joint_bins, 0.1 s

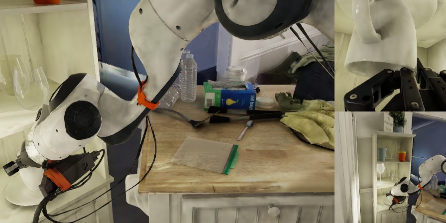R joints 3 50 11 -83 -121 164 115, 813 191 49, 81 -2 -59, -5 99 -11, 12. Camera 128 513 479, 53 -75 -40, -81 -58 0

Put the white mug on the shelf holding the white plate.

128 130 128 130 128 128 127 0
